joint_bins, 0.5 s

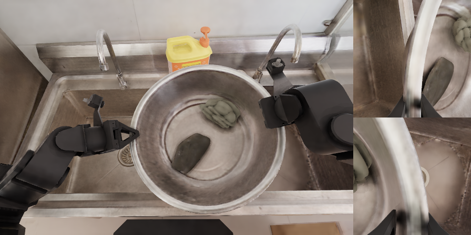R joints -106 59 99 -128 -85 -56 77, 402 -271 423, 43 -6 -90, 19 -97 16, 25. L joints 46 -34 -37 136 100 76 -52, 369 81 376, 39 -68 -62, -12 -71 70, 12. Camera 154 -41 836, 50 1 -87, -1 -100 -2

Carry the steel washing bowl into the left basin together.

116 88 144 125 114 97 112 0 88 97 163 131 143 92 139 0
